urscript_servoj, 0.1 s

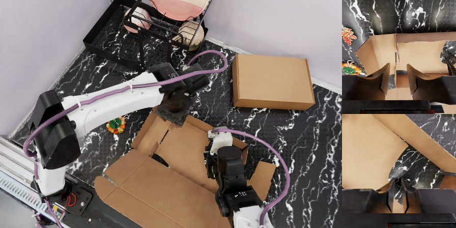R joints 35 95 43 4 0 -1, 310 -84 20, 55 39 -74, 59 -81 1, 15. L joints -32 121 103 -64 -3 -29, 352 86 78, 16 -3 -99, -3 -100 2, 40. Camera 146 -20 750, 31 17 -94, 45 -89 -1
servoj([0.6133, 1.6651, 0.7590, 0.0646, -0.0075, -0.0175]) # right
rq_move(211) # right
servoj([-0.5505, 2.1177, 1.8031, -1.1101, -0.0568, -0.5112]) # left
rq_move(138) # left

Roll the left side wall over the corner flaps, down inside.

servoj([0.6152, 1.6664, 0.7595, 0.0390, -0.0180, -0.0175]) # right
rq_move(209) # right
servoj([-0.5488, 2.1415, 1.7570, -1.0594, -0.0743, -0.5088]) # left
